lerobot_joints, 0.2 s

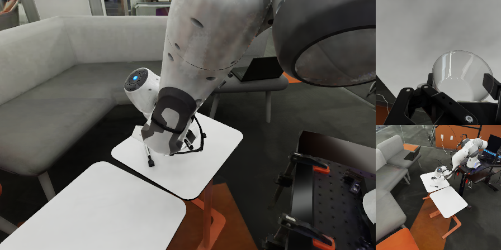R joints 35 66 -40 -106 15 150 99, 564 -156 42, -12 -50 -86, 98 -22 -1, 81. Camera 311 403 569, 30 -74 -61, -91 -41 4
{"j1.pos": 34.5, "j2.pos": 65.8, "j3.pos": -39.6, "j4.pos": -106.3, "j5.pos": 14.7, "j6.pos": 150.5, "j7.pos": 98.5, "grip.pos": 92}

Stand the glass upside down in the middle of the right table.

{"j1.pos": 35.5, "j2.pos": 68.3, "j3.pos": -41.2, "j4.pos": -103.7, "j5.pos": 14.5, "j6.pos": 148.1, "j7.pos": 101.2, "grip.pos": 46}
